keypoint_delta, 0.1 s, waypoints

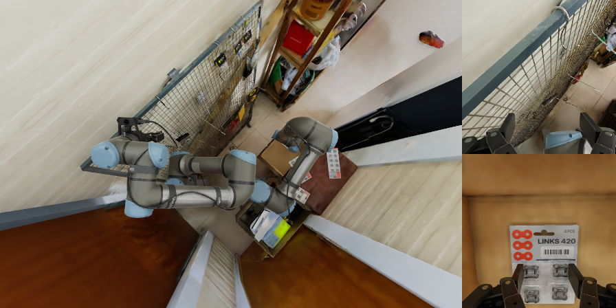R 530 1551 331, 1 100 0, 72 -1 -69, 63. L -357 767 204, 1 88 47, 100 0 -3, 88. Camera 1578, 0 99 14, 100 0 0

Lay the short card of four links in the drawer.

R500503501513500487487500512
